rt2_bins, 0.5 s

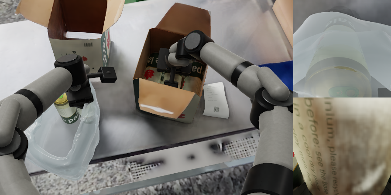R 559 -176 95, 23 -10 -97, 39 92 0, 56. L 492 126 150, -1 2 -100, -100 -7 1, 56. Camera -8 40 1100, 43 -10 -90, -22 -98 0

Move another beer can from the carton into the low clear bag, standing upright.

0 130 128 172 128 127 124 136 128 128 127 128 128 130 55
